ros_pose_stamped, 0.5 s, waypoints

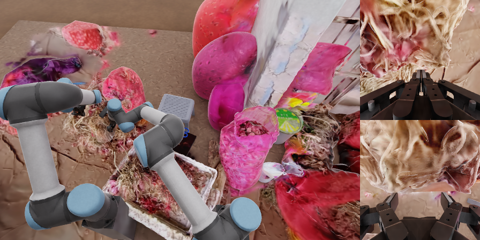R 551 413 454, 11 24 -96, 93 -36 2, 70. L 600 636 494, 0 -1 -100, -97 25 0, 1. Camera -171 -45 1630, 57 2 -82, 8 -100 3
right_pose: {position: {x: 0.5508, y: 0.4133, z: 0.4536}, orientation: {x: -0.816, y: -0.562, z: -0.116, w: 0.066}}
right_gripper: {position: 0.0702}
left_pose: {position: {x: 0.5996, y: 0.6355, z: 0.4939}, orientation: {x: 0.612, y: -0.791, z: 0.002, w: 0.003}}
left_gripper: {position: 0.0012}

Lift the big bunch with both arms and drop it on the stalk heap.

right_pose: {position: {x: 0.5614, y: 0.4354, z: 0.4387}, orientation: {x: -0.810, y: -0.565, z: -0.141, w: 0.062}}
right_gripper: {position: 0.0704}
left_pose: {position: {x: 0.6070, y: 0.6406, z: 0.4662}, orientation: {x: 0.609, y: -0.793, z: 0.017, w: 0.000}}
left_gripper: {position: 0.0000}
